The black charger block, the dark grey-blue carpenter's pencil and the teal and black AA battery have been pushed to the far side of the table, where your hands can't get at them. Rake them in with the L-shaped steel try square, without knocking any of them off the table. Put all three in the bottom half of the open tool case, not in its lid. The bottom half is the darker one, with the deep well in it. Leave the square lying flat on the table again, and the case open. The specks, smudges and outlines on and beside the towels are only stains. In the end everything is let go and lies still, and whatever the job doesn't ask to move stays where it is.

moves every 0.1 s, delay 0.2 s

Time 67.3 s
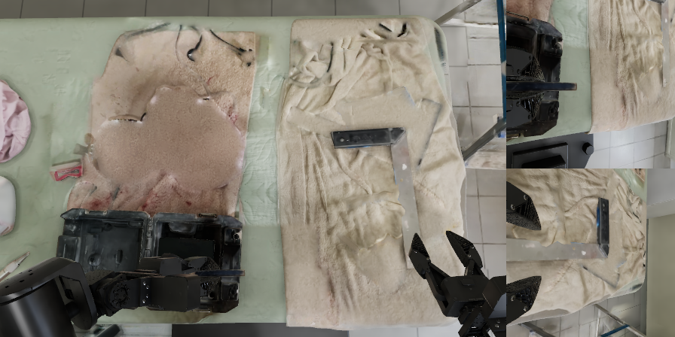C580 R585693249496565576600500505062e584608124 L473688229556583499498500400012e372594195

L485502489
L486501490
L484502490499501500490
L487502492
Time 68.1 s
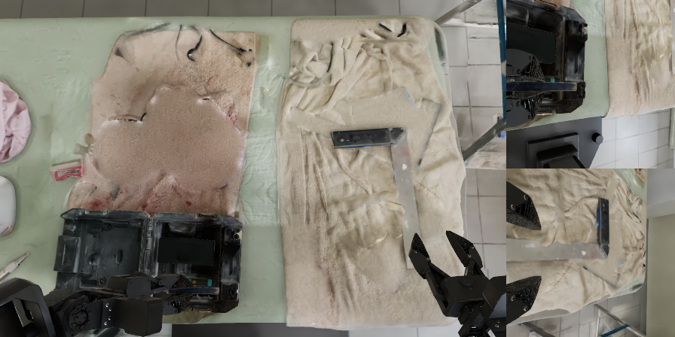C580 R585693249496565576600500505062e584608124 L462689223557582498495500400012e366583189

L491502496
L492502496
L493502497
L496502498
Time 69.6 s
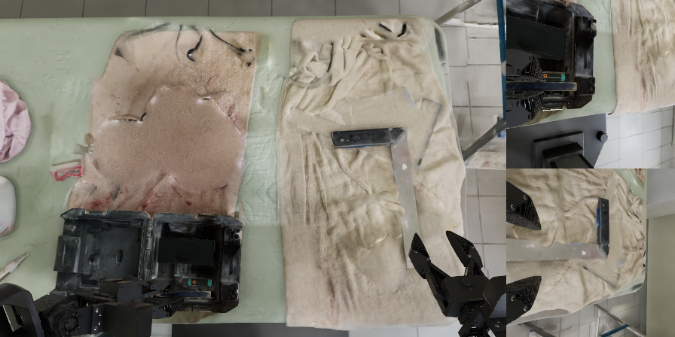C580 R585693249496565576600500505062e584608124 L458692221556583497495500400012e366582188

L500511500
L500511499
L500508499
L500507500
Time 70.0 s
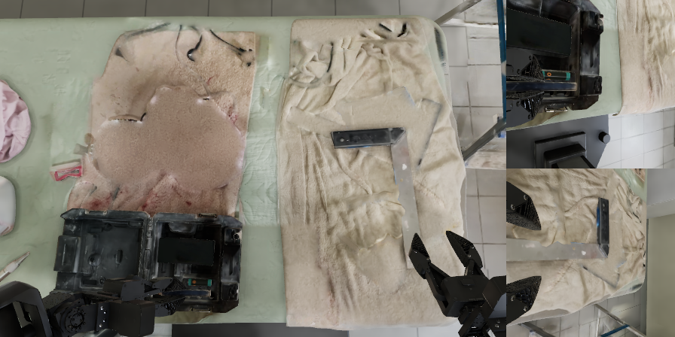C580 R585693249496565576600500505062e584608124 L457697220556583497495500400012e367585188

L500507500
L500507500
L500507500
L500505500
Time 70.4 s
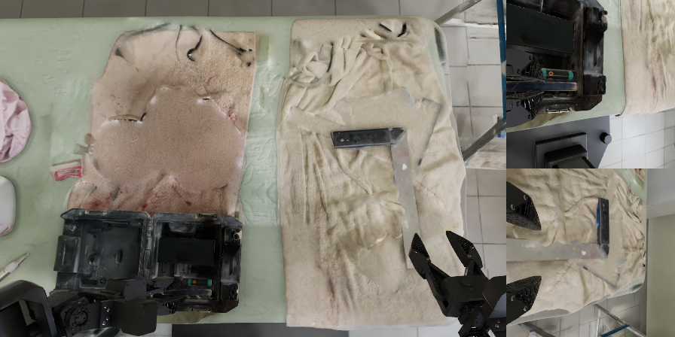C580 R585693249496565576600500505062e584608124 L457699220556583497495500400012e367587188

L500502500
hold
hold
hold
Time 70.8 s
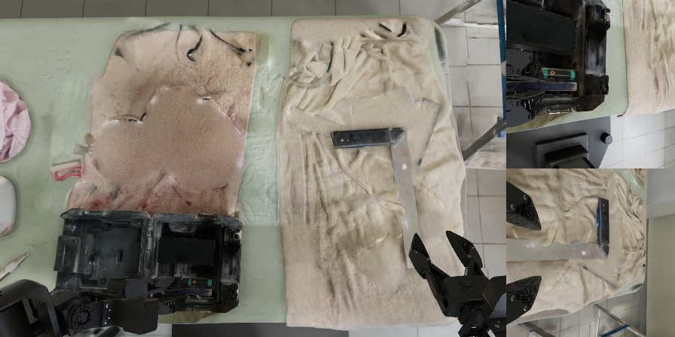C580 R585693249496565576600500505062e584608124 L457701220556583497495500400012e368588188

L501500500500501500514
L500500500500501500509
L500500500500500500507
hold
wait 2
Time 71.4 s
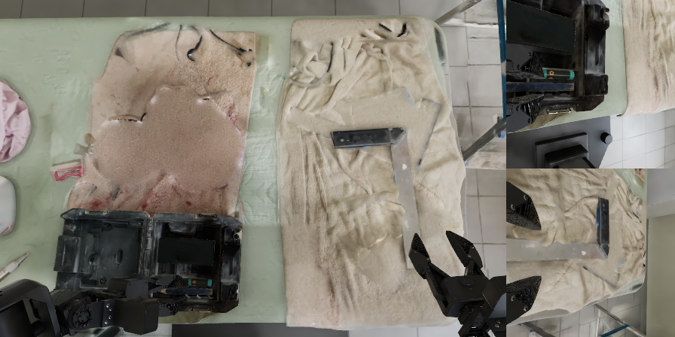C580 R585693249496565576600500505062e584608124 L458701220556583497494500400020e368587188

hold
L500489500
L500479500
L500469502
L499465502
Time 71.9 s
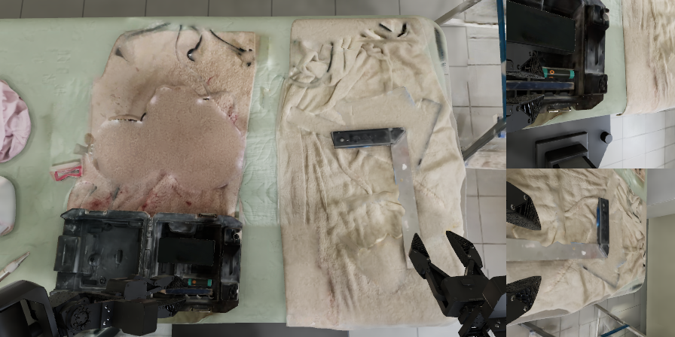C580 R585693249496565576600500505062e584608124 L457697220556583497495500400020e367584188

L493464505501501500507
L488466507501501500507
L482469510501500500514
L480471510501500500511
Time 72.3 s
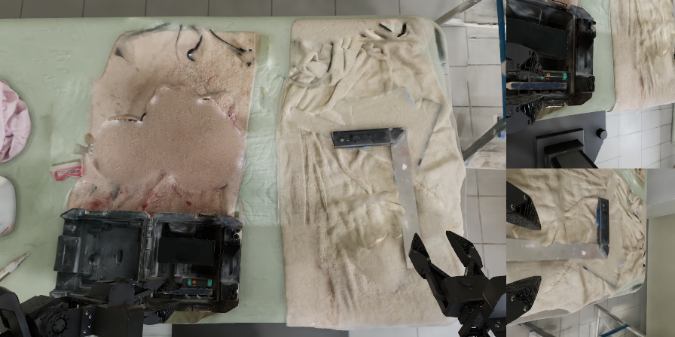C580 R585693249496565576600500505062e584608124 L454683221556583496494500400025e364573186

L478473511501500500516
L478473511500500500512
L480477510500500501513
L483482509501500501508
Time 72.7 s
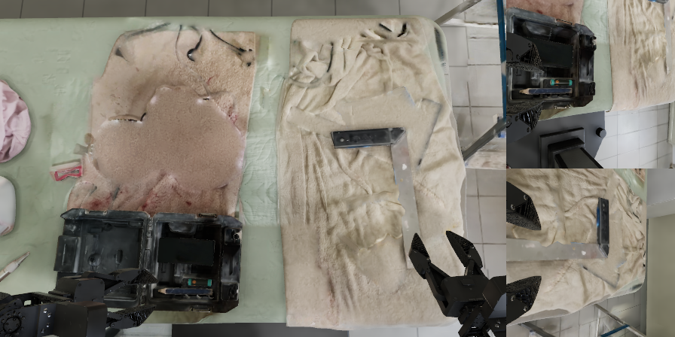C580 R585693249496565576600500505062e584608124 L447672224557582496494499400042e363562183

L492490505501500500505
L496497503
hold
hold
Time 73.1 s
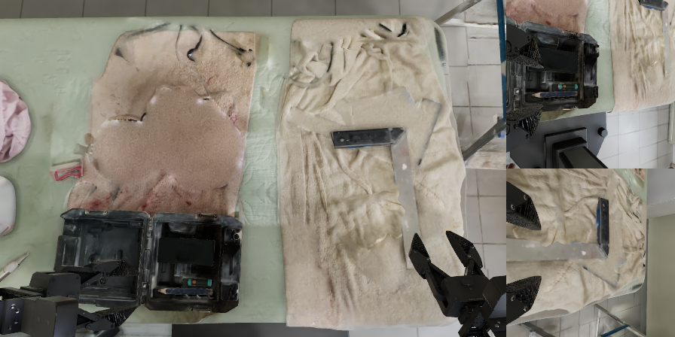C580 R585693249496565576600500505062e584608124 L443667227556583497494500400050e363556180

hold
hold
hold
hold
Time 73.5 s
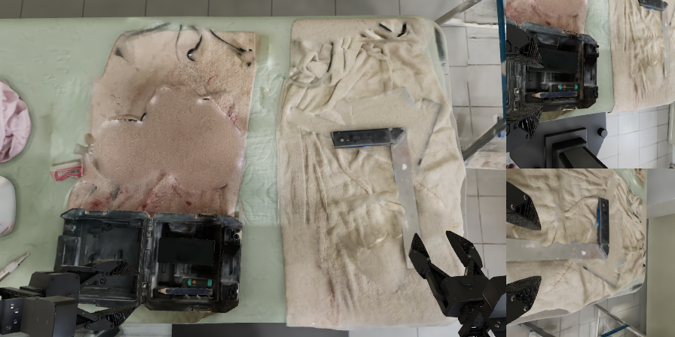C580 R585693249496565576600500505062e584608124 L442667227556583497494500400050e363556180

hold
hold
hold
hold
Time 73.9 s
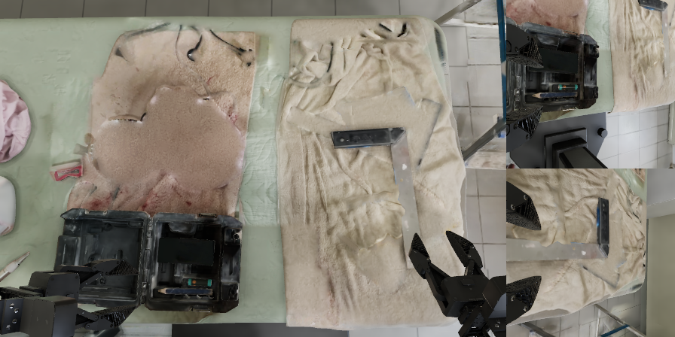C580 R585693249496565576600500505062e584608124 L442667227556583497494500400050e363556180

hold
hold
hold
hold
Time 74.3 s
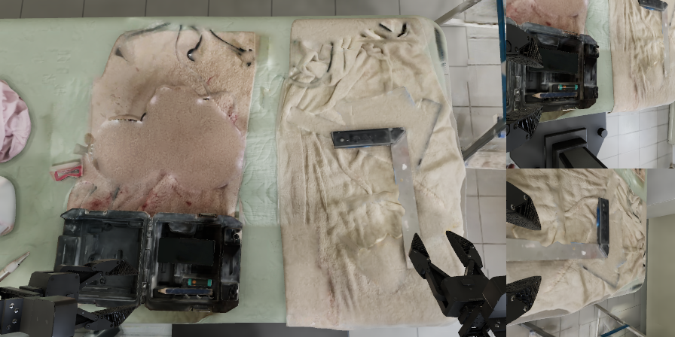C580 R585693249496565576600500505062e584608124 L442667227556583497494500400050e363556180

done
